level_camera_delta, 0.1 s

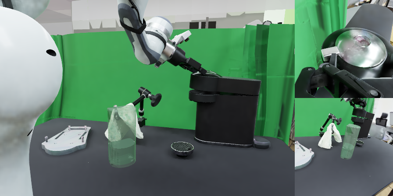R 239 66 879, 84 52 15, 19 -3 -98, 83. Camera 388, 0 20 98, 100 0 0

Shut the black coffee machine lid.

R485528501500502502499
